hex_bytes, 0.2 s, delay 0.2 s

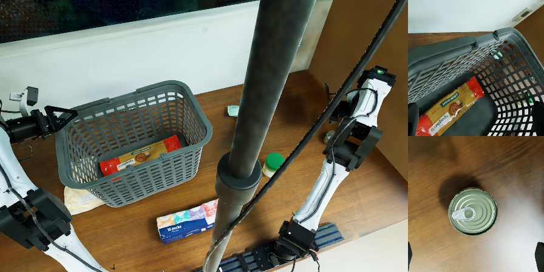R 536 750 622, 9 98 17, 98 -6 -19, 104. L -395 566 486, 60 40 69, 72 -65 -25, 93. Camera 886, 0 80 60, 100 0 0

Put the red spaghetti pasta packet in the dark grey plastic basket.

7866E377C83C8177BE24F83D87D786843833855315
